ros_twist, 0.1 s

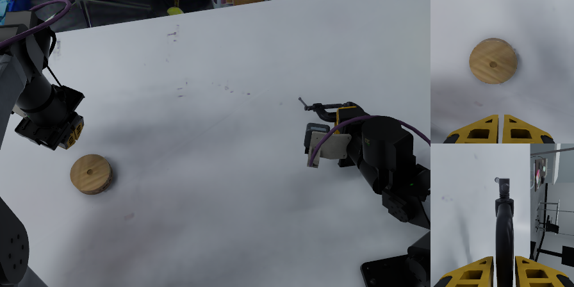R 300 -240 88, 90 2 -44, 43 -8 90, 13. L 322 265 150, -1 -8 -100, 79 -61 4, 0. Camera -59 79 806, 44 -8 -90, -19 -98 0

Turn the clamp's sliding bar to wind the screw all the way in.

right_twist: {linear: {x: 0.033, y: 0.001, z: -0.060}, angular: {x: -0.11, y: 0.18, z: -0.01}}
right_gripper: {position: 0.000}
left_twist: {linear: {x: 0.000, y: 0.000, z: 0.000}, angular: {x: 0.00, y: 0.00, z: 0.00}}
left_gripper: {position: 0.000}
